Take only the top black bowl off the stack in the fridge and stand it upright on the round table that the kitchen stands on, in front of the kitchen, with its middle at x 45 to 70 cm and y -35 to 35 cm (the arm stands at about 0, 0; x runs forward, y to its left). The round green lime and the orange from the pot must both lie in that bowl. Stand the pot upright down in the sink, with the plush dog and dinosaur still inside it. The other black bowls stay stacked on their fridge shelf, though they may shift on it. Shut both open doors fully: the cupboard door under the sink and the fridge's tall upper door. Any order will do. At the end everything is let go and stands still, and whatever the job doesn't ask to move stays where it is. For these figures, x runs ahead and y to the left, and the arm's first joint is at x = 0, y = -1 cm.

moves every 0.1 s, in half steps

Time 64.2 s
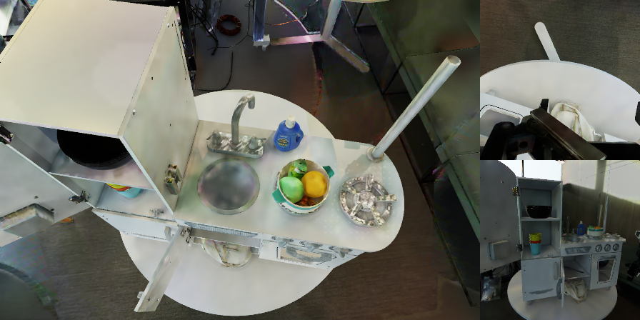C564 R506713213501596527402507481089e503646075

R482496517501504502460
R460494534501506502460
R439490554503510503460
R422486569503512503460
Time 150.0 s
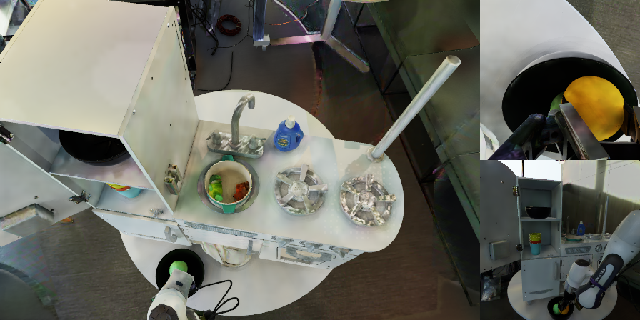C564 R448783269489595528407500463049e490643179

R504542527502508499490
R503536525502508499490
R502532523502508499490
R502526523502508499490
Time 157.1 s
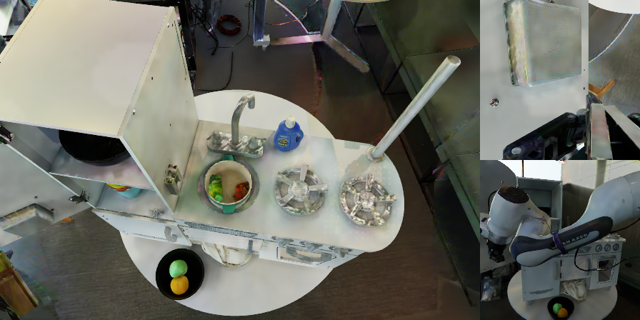C564 R361692281473570567527572436000e473641168

R459512534
R461512531
R463514530
R464514528
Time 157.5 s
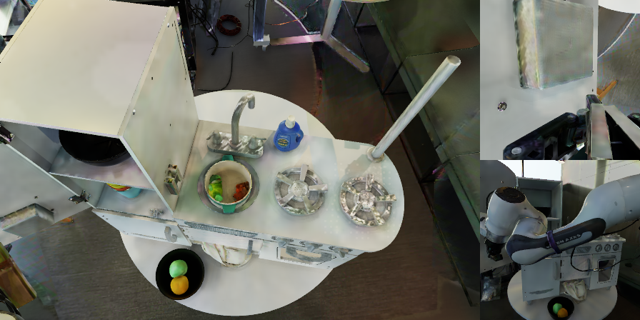C564 R360691284473570567528572436000e471643171

R464514528
R466514522
R468514517
R470514512
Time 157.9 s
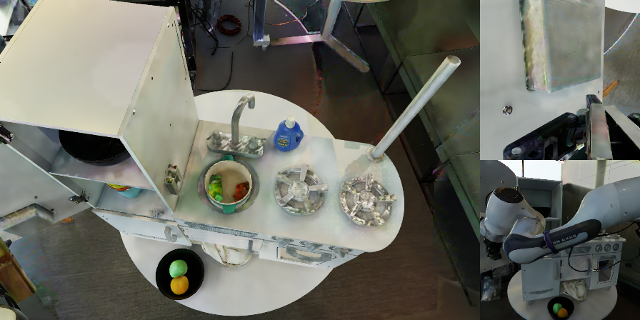C564 R359691287473570567528572436000e470645173

R473514508
R475514507
R477514506
R485512505
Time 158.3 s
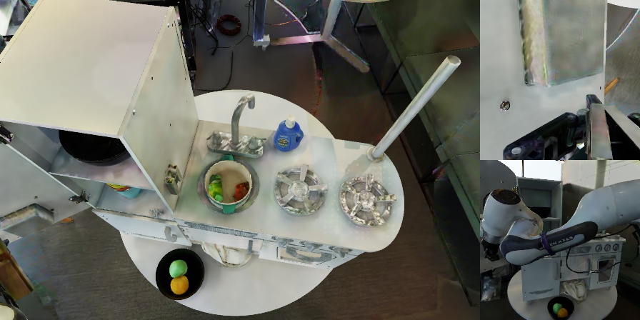C564 R356693287472570566528572436000e468647174

R492506506
hold
R503496501
R504496498
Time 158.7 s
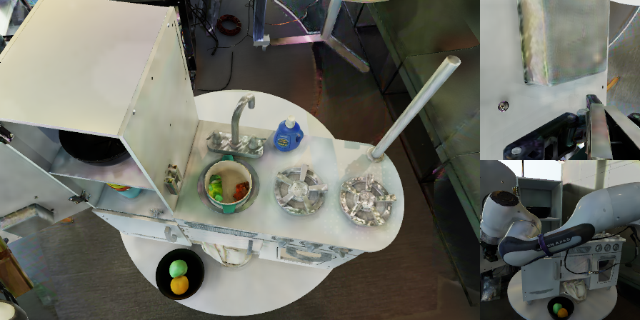C564 R355693288472570566528572436000e467648175

R503498497
R505500496
R505500496
R505498496
R505498496
R505498496
R505498496
R505500496
R505500496
R503502497
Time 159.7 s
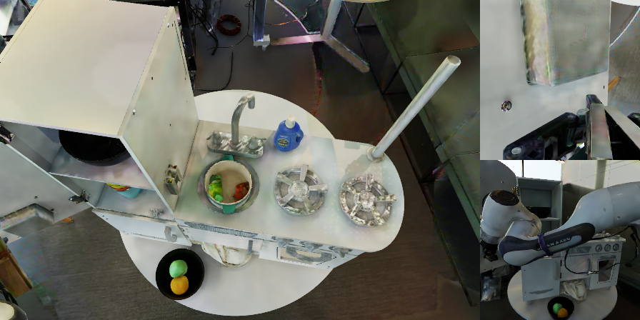C564 R355693288472570566527572436000e467648175

R503502497
R503502497
hold
hold
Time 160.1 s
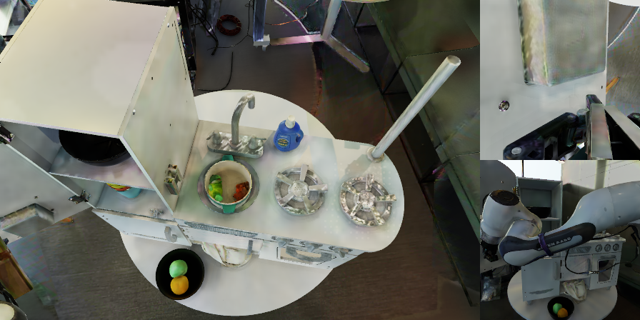C564 R355693288472570566528572436000e468647174

hold
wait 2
R507500506
R516500510
R524500513
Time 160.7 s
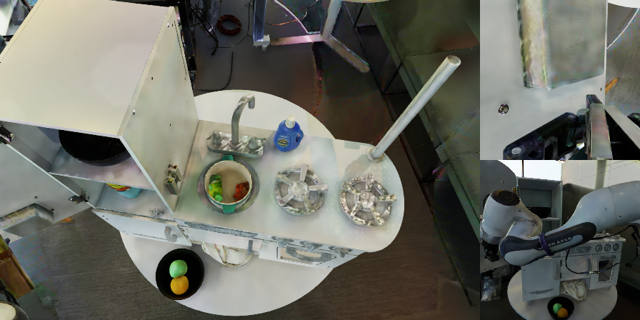C564 R356693288473570566528571436000e468647174

R527500516
R527498516
R527498516
R516500510
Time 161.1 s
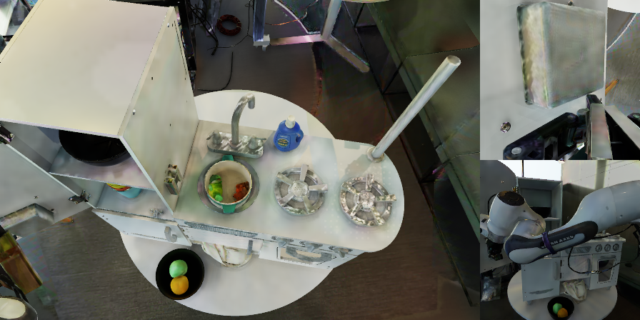C564 R359693290472570566528571435000e470646174

R516500510
R531500495
R545500479503498501500
R562500467503496501500
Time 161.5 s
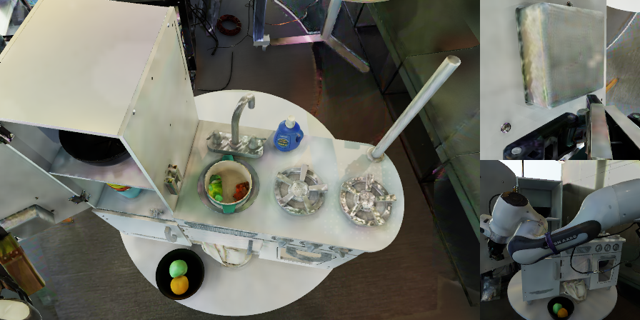C564 R361693288471570566528572436000e472644172

R574500459500496500500
R575500461
R571500467501498497500
R553500458
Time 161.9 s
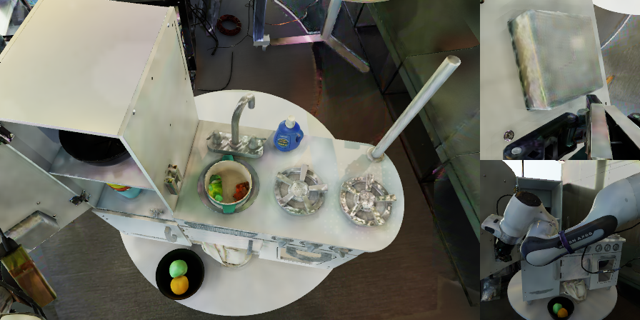C564 R368693281469570565529572437000e477638166

R537500447
R518504430
R497506411503502503500
R485506419504504505500
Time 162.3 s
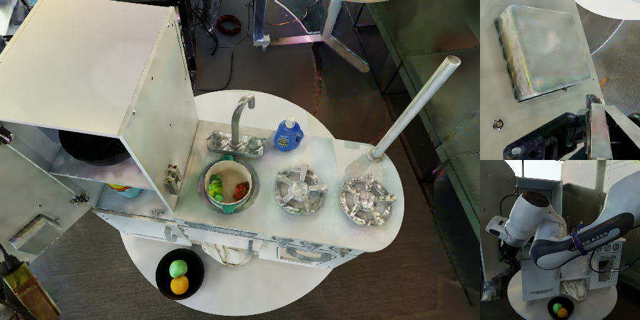C564 R371694273471570565531571437000e480634159

R470516421510512507500
R459524426515518509500
R451536428517524508500
R442540436519530507500
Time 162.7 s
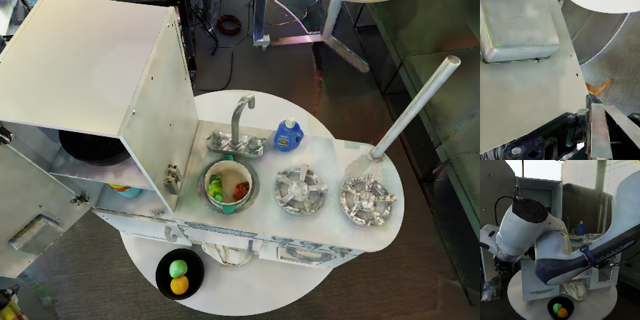C564 R367699261475566571525575438000e479633154

R434538447521534508500
R427532461520532510500
R412524495518530511500
R396514528516530510500
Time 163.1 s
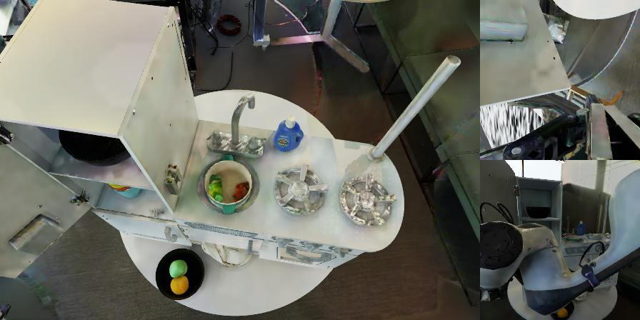C564 R360705252486560579515580441000e473635154

R402506545513524509500
R399500567509520509500
R398496580508518507500
R411492579508516507500
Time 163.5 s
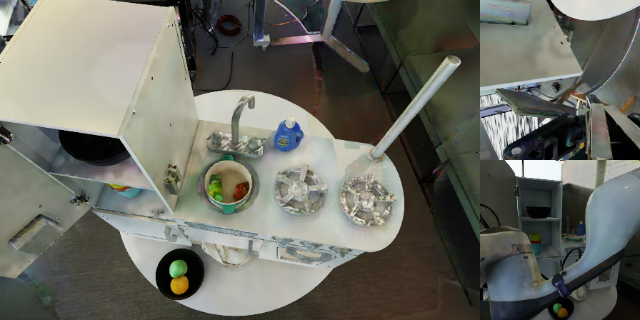C564 R352705256492558581508581442000e464641160

R423492591507518506500
R435492598506520504500
R449492585505516502500
R468496583505516502500
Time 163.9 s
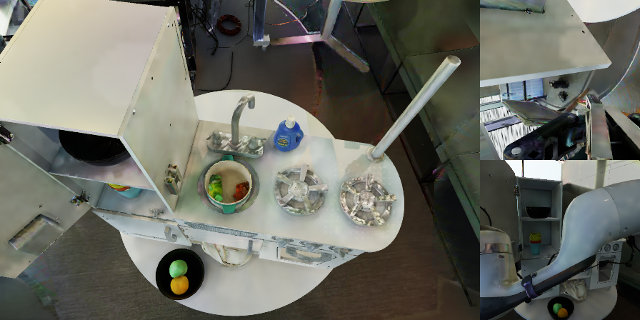C564 R346704267499557582502582443000e455650167

R482500575505514502500
R492500570505514502500
R493498556504512500500
R494498549503510501500
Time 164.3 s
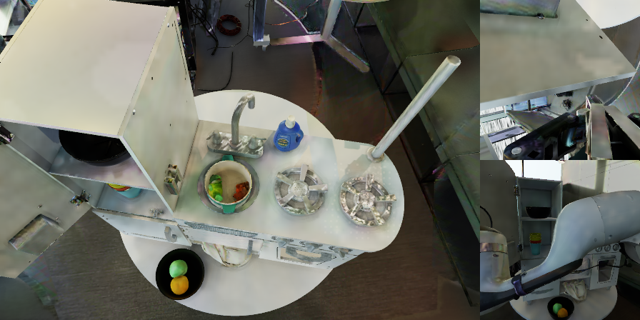C564 R347704275504557582498582443000e452656170

R492498541503508501500
R493500536503508501500
R494502534503508501500
R495504531503508501500
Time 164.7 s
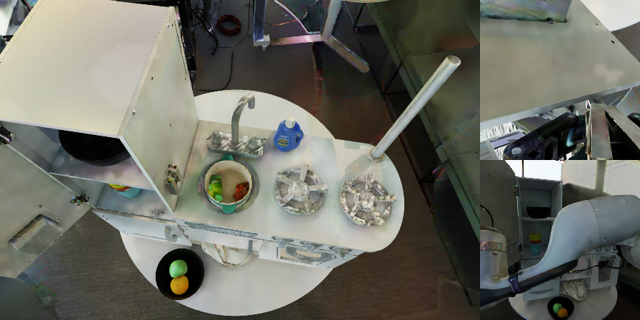C564 R348704279506557582497582444000e451658172

R495504531503508501500
R496504530503508501500
R494504525503506501500
R491504519
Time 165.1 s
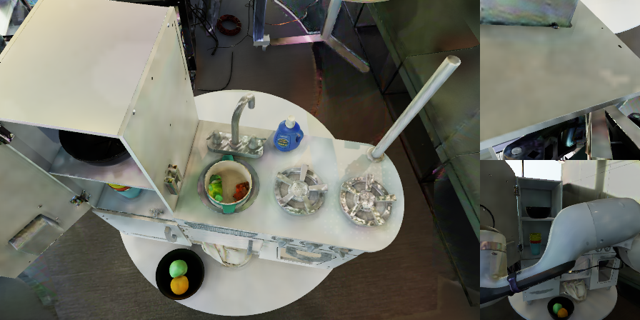C564 R349704281507556582495583444000e450659173

R490504516
R489502514
R489502514
R490500511
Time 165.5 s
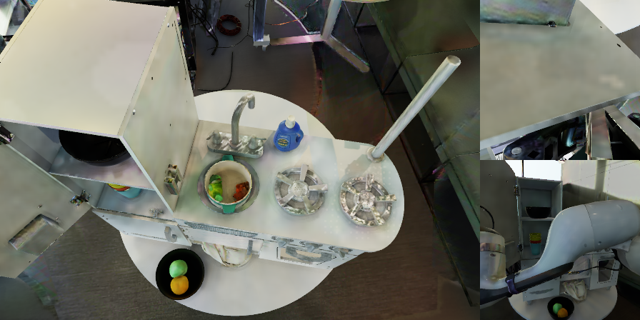C564 R349705282508556582495583444000e449660173

R492496510
R495490509
R499488507
R501488506
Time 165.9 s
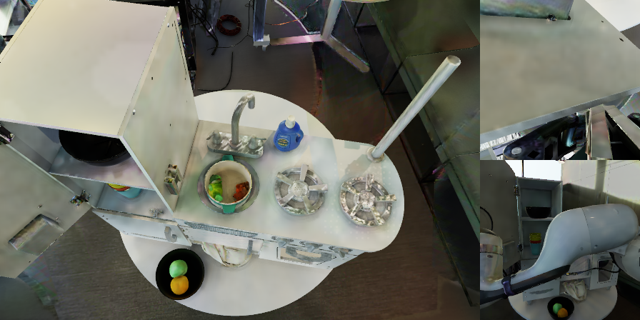C564 R347705283509556582494583444000e448663173

R501494502
hold
hold
hold
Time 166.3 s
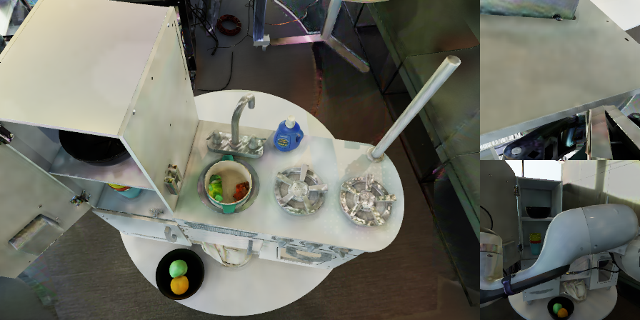C564 R347704284509555583494583445000e448663173

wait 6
R521500484497498499500
R540500468
R563498451494492501500
R582492440493488503500
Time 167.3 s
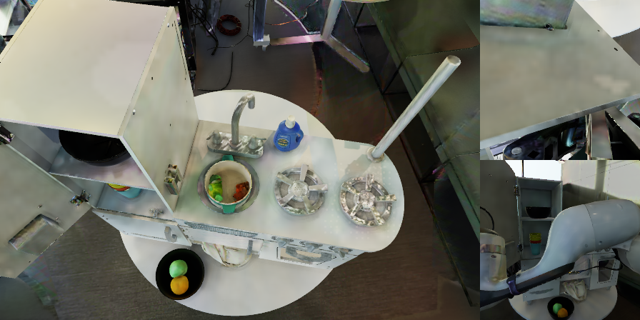C564 R350705281508556582497583444000e451658172

R588492437492488506500
R601494432489486505500
R605500427485482505500
R602504429485482505500
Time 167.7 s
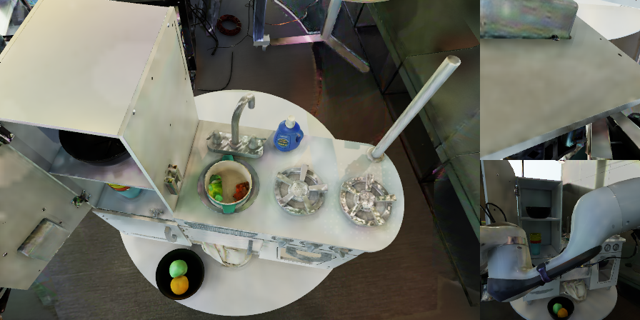C564 R359704275502558581501581442000e462647168

R608504433484480503500
R613504435483478501500
R607502440483480501500
R610498447485480500500
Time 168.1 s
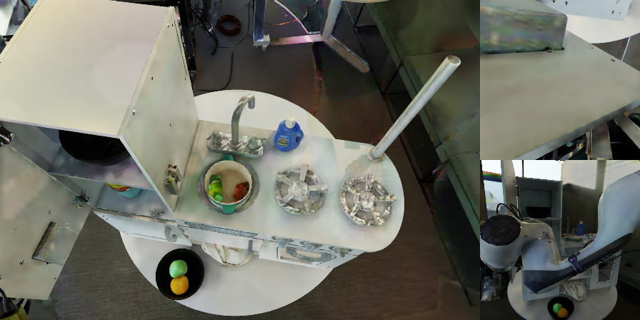C564 R373705268494564576508577436000e475636159

R610496452485478500500
R603496457486478502500
R608494466486482502500
R609492474486486502500
